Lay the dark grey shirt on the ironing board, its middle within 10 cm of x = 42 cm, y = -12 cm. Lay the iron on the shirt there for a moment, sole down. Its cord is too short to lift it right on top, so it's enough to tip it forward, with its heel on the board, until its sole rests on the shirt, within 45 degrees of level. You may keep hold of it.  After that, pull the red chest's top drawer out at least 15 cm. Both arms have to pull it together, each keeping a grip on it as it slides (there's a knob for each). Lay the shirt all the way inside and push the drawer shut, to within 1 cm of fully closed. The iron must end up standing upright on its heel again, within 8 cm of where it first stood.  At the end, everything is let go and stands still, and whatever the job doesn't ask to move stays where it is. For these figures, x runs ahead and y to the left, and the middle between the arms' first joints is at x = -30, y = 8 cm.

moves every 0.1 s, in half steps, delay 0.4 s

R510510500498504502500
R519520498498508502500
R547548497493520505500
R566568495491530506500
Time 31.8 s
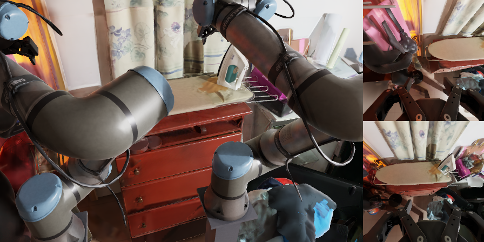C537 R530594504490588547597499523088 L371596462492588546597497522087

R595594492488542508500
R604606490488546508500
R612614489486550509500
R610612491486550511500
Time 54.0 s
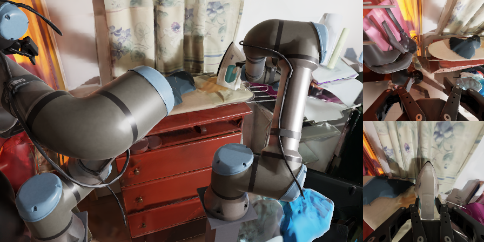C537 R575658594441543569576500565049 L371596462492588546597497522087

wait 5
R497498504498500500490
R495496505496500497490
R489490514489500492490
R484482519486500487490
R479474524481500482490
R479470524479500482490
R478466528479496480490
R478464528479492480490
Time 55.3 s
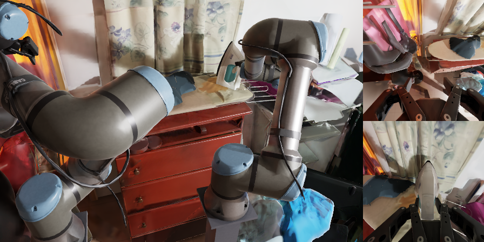C537 R574657596442547567576501565049 L371596462492588546597497522087

R477464532482478478490
R477466532482466478490
R475472534484450479490
R472484531484444477490
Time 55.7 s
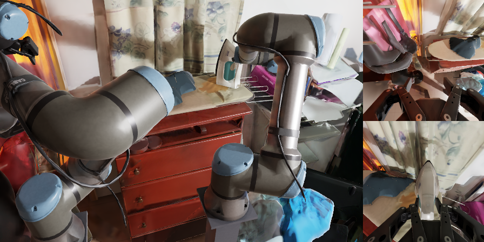C537 R570653601449564557575501567049 L371596462492588546597497522087

R462490529487434475490
R457494524489430473490
R446498516493426472490
R443500509496428471490
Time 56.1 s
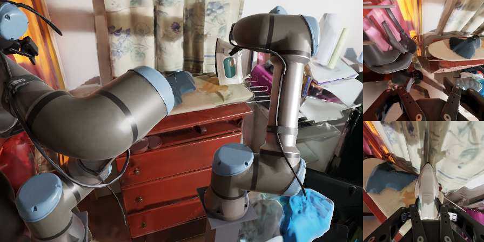C537 R566649606447576537558501582048 L371596462492588546597497522087

R437506498500432469490
R438510494502436470490
R432516481504446470490
R431516478506454471490
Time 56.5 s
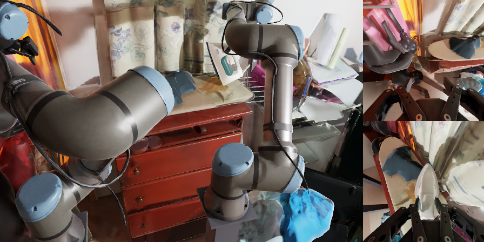C537 R556648610453588505511501599048 L371596462492588546597497522087

R430518472508470471490
R433512477512480472490
R435516477511492474490
R439516480511498474490
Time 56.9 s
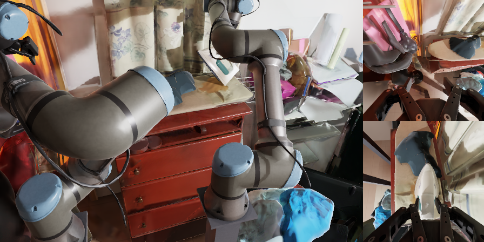C537 R546651608469595492478501598048 L371596462492588546597497522087

R448514484509500475490
R456512487509500477490
R471506492507500483490
R480502496506500489490
